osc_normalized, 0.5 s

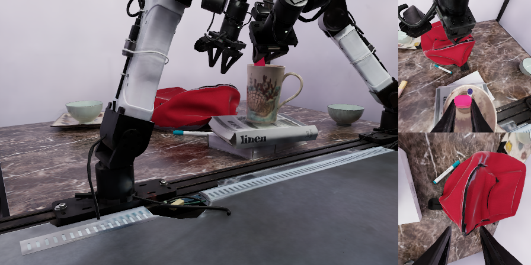R 343 -37 195, 31 16 -94, 92 19 34, 50. L 131 -20 228, 73 -20 -66, -27 -96 0, 25. Camera -552 563 269, 83 -49 -25, -51 -86 -1

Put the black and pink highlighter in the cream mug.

[0.000, 0.000, 0.000, 0.000, 0.000, 0.000, -0.07, -0.003, -0.004, -0.041, 0.027, 0.010, -0.001, 0.55]
